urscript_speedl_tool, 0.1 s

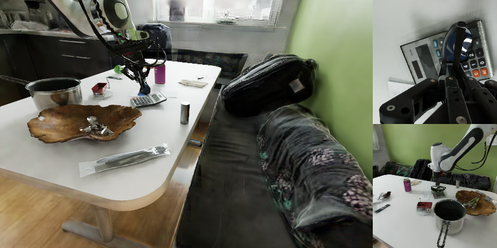R -175 246 771, 27 96 1, -96 27 -5, 7. Camera 331, 3 49 87, 100 -6 0

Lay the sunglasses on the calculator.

speedl(in_tool([0.000, 0.016, 0.047, 0.07, -0.04, -0.07]), a=5)
rq_move(255)
